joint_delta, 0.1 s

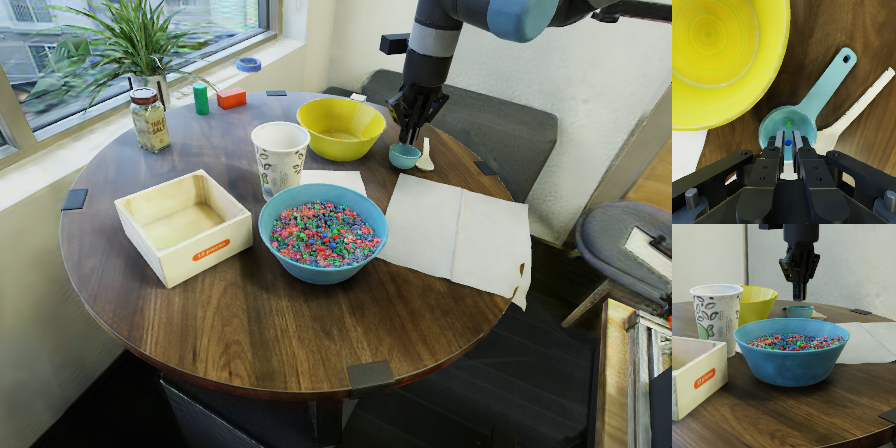R joints -205 -61 99 -128 -90 5, 617 -136 69, 1 0 -100, -50 -86 -1, 8. Camera 428 516 417, 32 -67 -66, -86 -51 10

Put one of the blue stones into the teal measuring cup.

R499515513473500499493
